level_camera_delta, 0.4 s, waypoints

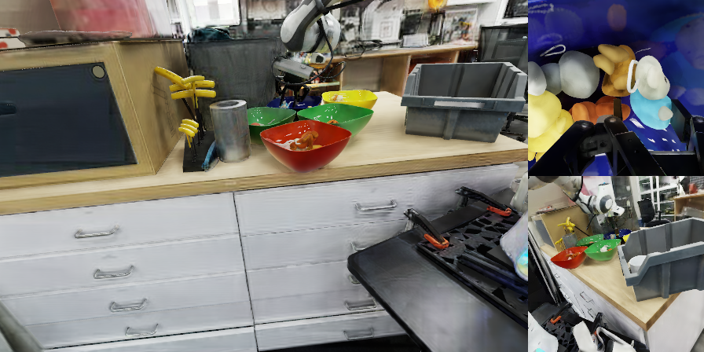R 73 239 1002, -25 95 19, -86 -31 42, 48. Camera 309, -4 48 88, 100 8 0

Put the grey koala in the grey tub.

R540440500496528499518
